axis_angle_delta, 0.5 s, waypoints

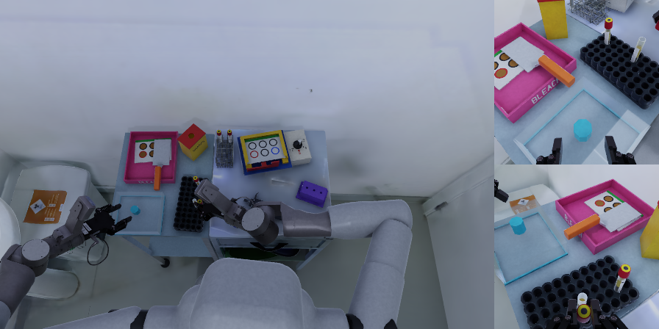R 353 149 114, 41 71 -57, 86 -50 0, 15. L 314 384 101, 58 -57 -57, -70 -71 0, 47. Camera 30 -1 1134, 40 1 -92, 2 -100 0

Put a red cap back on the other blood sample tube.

right position: 1.0 1.7 -0.6; rotation: 0.27 -0.91 -0.32 0.1; gripper: 0.0
left position: 0.0 0.0 0.0; rotation: 0.06 -0.70 0.71 0.3; gripper: 4.8
